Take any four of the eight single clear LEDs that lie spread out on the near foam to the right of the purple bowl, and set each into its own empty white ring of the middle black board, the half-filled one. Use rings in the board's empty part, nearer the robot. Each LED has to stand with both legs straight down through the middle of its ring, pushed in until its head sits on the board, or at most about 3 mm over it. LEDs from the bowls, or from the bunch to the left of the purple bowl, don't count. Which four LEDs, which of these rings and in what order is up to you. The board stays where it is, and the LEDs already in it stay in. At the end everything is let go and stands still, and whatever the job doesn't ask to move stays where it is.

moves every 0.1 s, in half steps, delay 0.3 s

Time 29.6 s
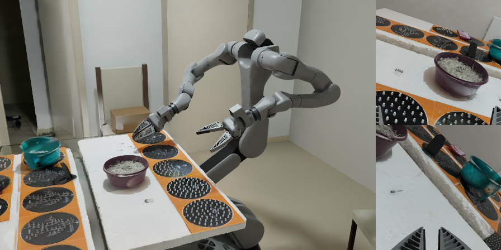C519 R430675705424537447436445554015e521627827 L516653638412537469457470585119e673612690

R477574570455550484500
R484558551467538490500
R487536531480524497500e548538456
R495526515488512498500e543532462
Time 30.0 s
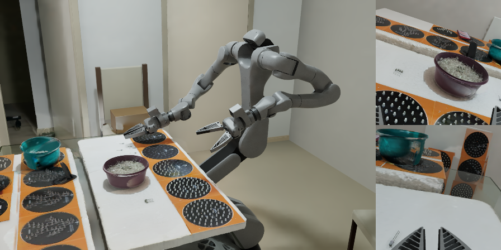C519 R417682724409531474468487594015e535641821 L516653638412537469457470585119e673612690

R511526500495504496500
R510516495
R506508496
R504506499
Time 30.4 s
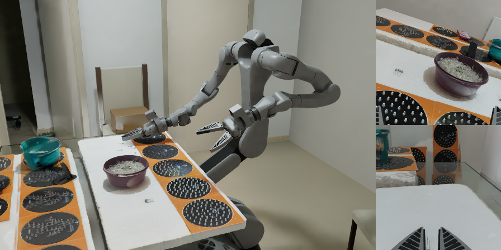C519 R414687730406530484483500599015e543648813 L516653638412537469457470585119e673612690

R504506499
R504506499
R503506499
R503504499
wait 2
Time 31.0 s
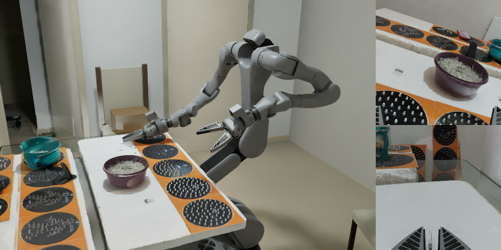C519 R414689730406531484484501599015e544649812 L516653638412537469457470585119e673612690

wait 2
R497502497
R494506494
R491508495
R491504495e520512480
R495504496e525514477
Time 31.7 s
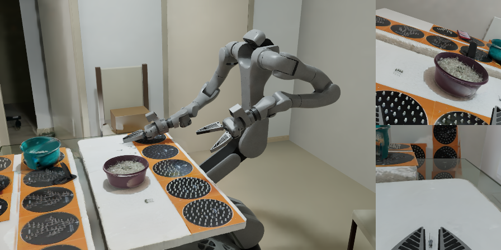C519 R415690730406531485484500599015e544649812 L516653638412537469457470585119e673612690

R506520496
R503514497
R498504499
Re513506492
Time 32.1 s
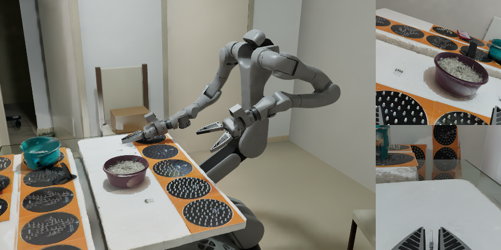C519 R413691729406530484484500599015e547651808 L516653638412537469457470585119e673612690

Re513506492
R503506499
hold
hold
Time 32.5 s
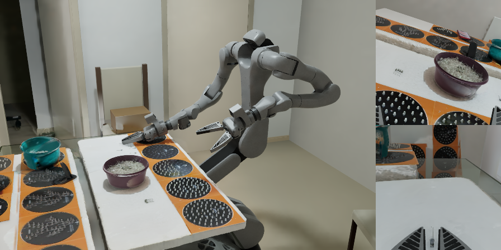C519 R413692729406530485484500599015e548651807 L516653638412537469457470585119e673612690

hold
hold
R500502500498500499485
R500502500498500499485
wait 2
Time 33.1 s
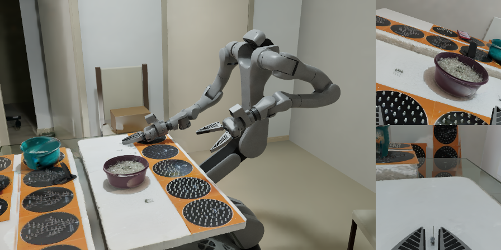C519 R413692729406530484484501599009e549652807 L516653638412537469457470585119e673612690

hold
R500492500
R500482500
R499474502
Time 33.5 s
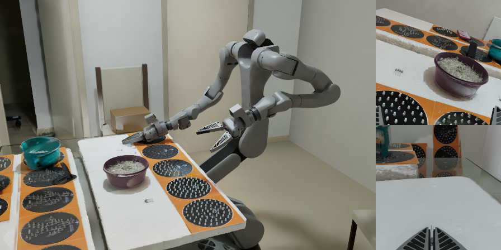C519 R413692729406530484484501599003e549652807 L516653638412537469457470585119e673612690

R498470506e513504494
R498480506e514506490
R505496498
R501496498
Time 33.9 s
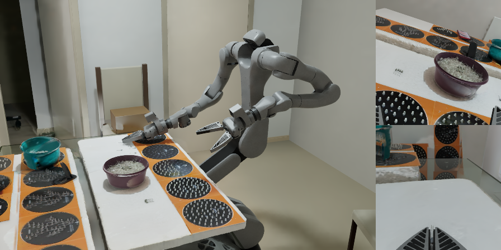C519 R413689729406531484484501599003e549652807 L516653638412537469457470585119e673612690

R496492501
R496492501
R496492501
R497494501
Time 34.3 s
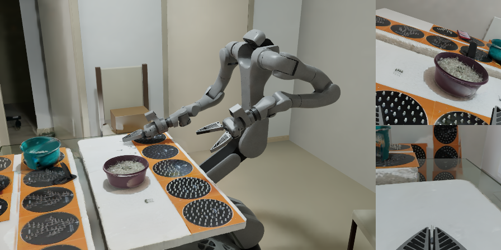C519 R414688729406532484484502599003e550652806 L516653638412537469457470585119e673612690

R497494501
R498496499
hold
hold
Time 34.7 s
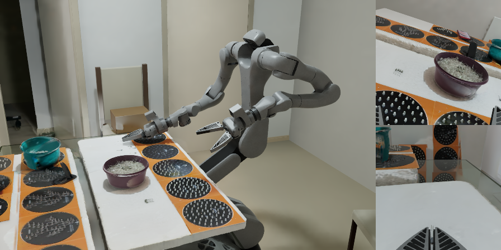C519 R414688729406531484484501599003e550652806 L516653638412537469457470585119e673612690

hold
R512486485512492502497
R523472470526484503497
R544460448550468509497
R559452430567454515497e465482528
R564454421579444522498e447472534
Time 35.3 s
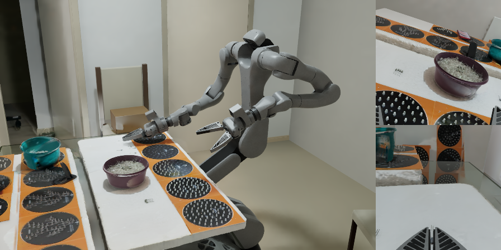C519 R415686727407531482480496598003e549651807 L516653638412537469457470585119e673612690

R574466412583436523498
R556464427580436531497
R539456440574436535497
R526460452562442533498
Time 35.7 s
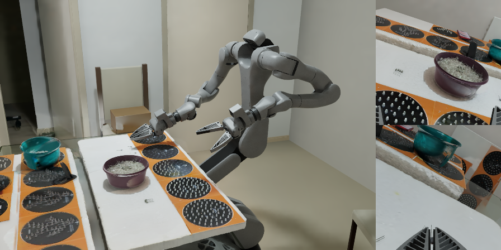C519 R430679711413534465452450572003e540646814 L516653638412537469457470585119e673612690

R512456462552448533498
R512462462548448532497
R512462460545448533497
R517458453545438540497
